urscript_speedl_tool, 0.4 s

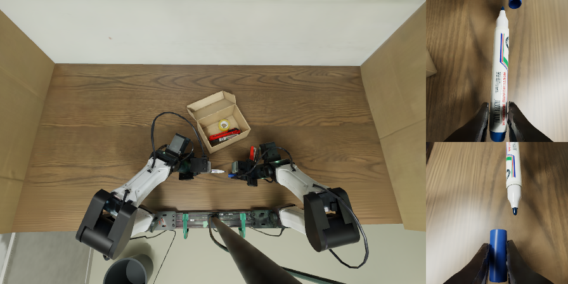R 117 854 139, -76 65 -4, -1 6 100, 15. L -27 842 157, 57 82 -2, -1 -2 -100, 15. Camera 903, 3 95 32, 100 -3 0

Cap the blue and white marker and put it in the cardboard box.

speedl(in_tool([-0.001, 0.000, -0.001, 0.00, 0.00, -0.01]), a=5) # right
rq_move(255) # right
speedl(in_tool([0.000, 0.000, 0.000, 0.00, 0.00, 0.00]), a=5) # left
rq_move(255) # left
